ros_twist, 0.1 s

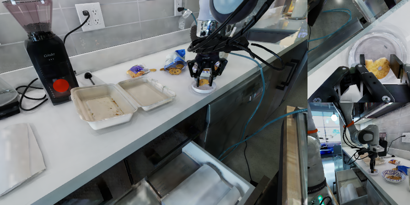R 406 -57 25, 0 1 -100, 81 59 1, 41. Camera 239 466 301, 52 -65 -56, -81 -58 -8

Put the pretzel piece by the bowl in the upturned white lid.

twist: {linear: {x: 0.000, y: 0.002, z: 0.004}, angular: {x: 0.00, y: 0.00, z: 0.00}}
gripper: {position: 0.001}
